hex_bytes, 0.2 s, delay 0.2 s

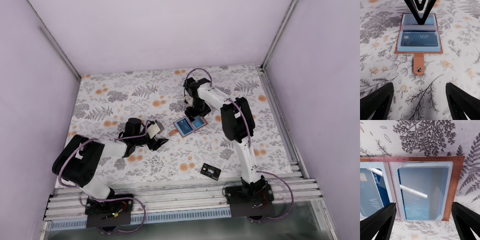R 72 882 513, 0 100 -5, 85 2 52, 73. L -105 871 413, 72 55 42, 51 -1 -86, 70. Camera 912, -2 87 50, 100 2 0

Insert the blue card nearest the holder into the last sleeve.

7FB7FE8047FB80980133E800800800800800800402
